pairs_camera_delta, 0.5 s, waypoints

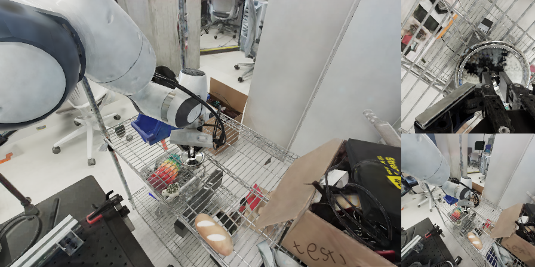R -34 81 793, -4 74 67, -100 -9 4, 17. Camera 636, 3 -74 -67

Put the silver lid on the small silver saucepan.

position x=+1 y=+0 z=+0 rotation rx=-0.5 ry=+0.3 rz=-0.6 grip=+36
